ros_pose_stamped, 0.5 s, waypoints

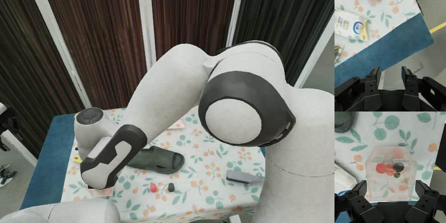R 245 290 113, -1 23 -97, -100 -6 0, 85. L 293 539 277, 0 0 -100, -90 44 0, 40. Camera -125 8 821, 69 0 -72, -3 -100 -3
right_pose: {position: {x: 0.2447, y: 0.2900, z: 0.1131}, orientation: {x: -0.723, y: 0.682, z: 0.083, w: 0.079}}
right_gripper: {position: 0.0848}
left_pose: {position: {x: 0.2931, y: 0.5387, z: 0.2765}, orientation: {x: 0.528, y: -0.849, z: 0.002, w: 0.001}}
left_gripper: {position: 0.0398}

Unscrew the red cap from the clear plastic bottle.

right_pose: {position: {x: 0.2516, y: 0.2749, z: 0.1748}, orientation: {x: -0.723, y: 0.682, z: 0.083, w: 0.080}}
right_gripper: {position: 0.0823}
left_gripper: {position: 0.0397}
